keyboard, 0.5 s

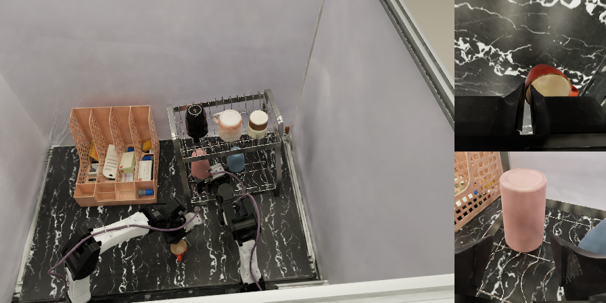R -85 1298 799, -48 -2 88, 88 -1 48, 89. L -189 1342 524, 38 92 9, 36 -6 -93, 5. Camera 1419, 0 82 57, 100 0 0

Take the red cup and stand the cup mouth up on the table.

R> f1 L> s1 x5
